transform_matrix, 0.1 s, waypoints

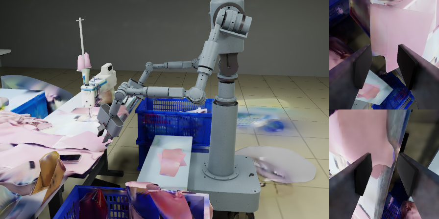R 633 -121 367, 50 8 -86, -85 -13 -50, 41. L 623 492 396, 42 -28 -86, 71 -49 51, 40. Base. Head 0 47. Camera 124 1910 1088, 11 -93 -34, -99 -12 0
right matrix: 0.156 -0.854 0.497 0.633 -0.988 -0.132 0.082 -0.121 -0.005 -0.504 -0.864 0.367; gripper: 0.041
left matrix: 0.562 0.710 0.423 0.623 0.827 -0.487 -0.282 0.492 0.006 0.508 -0.861 0.396; gripper: 0.040
base: 0.000 0.000 0.000
head: 0.000 0.816

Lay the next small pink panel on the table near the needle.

right matrix: 0.153 -0.853 0.499 0.633 -0.988 -0.129 0.083 -0.120 -0.007 -0.506 -0.862 0.367; gripper: 0.039
left matrix: 0.562 0.710 0.424 0.623 0.827 -0.487 -0.281 0.497 0.007 0.508 -0.861 0.386
